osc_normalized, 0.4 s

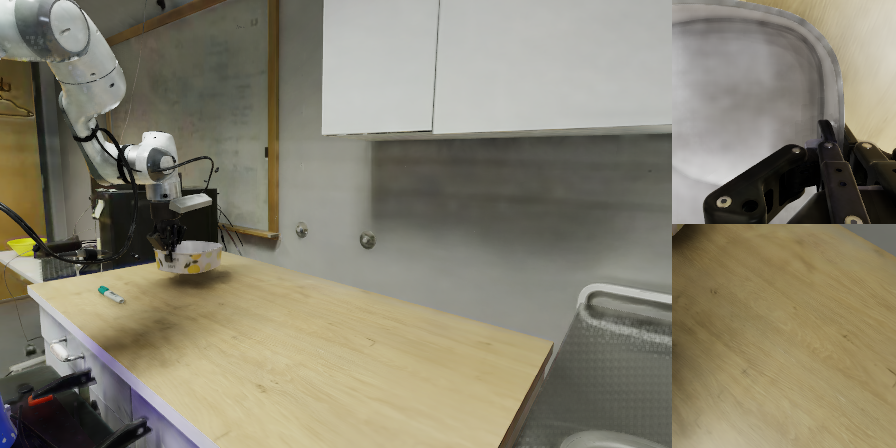R 482 290 94, 7 3 -100, -93 -36 -8, 5. Camera -37 -728 361, 77 62 -15, 63 -78 3

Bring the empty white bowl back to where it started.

[-0.001, -0.003, 0.001, 0.000, 0.000, 0.000, 1.00]
